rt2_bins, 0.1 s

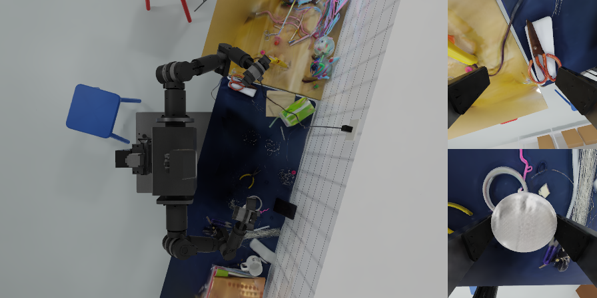R 345 -294 89, 2 -9 -100, -11 -99 9, 70. L 361 419 128, -8 2 -100, -68 -73 4, 86. Camera 176 91 1990, 2 -3 -100, 100 -1 2

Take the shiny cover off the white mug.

0 106 153 125 133 130 144 66 128 128 128 128 128 128 0
